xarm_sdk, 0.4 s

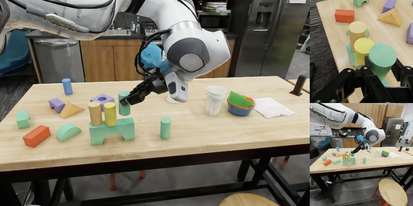R 512 -340 167, 13 79 -60, 99 -17 0, 37. Camera -56 -476 487, 87 7 -50, 9 -100 3
arm.set_servo_cartesian([512.4, -339.6, 167.4, -180.0, -52.8, 80.3])
arm.set_gripper_position(357)

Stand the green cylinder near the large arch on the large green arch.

arm.set_servo_cartesian([519.4, -343.5, 150.1, -179.8, -52.2, 79.5])
arm.set_gripper_position(3)
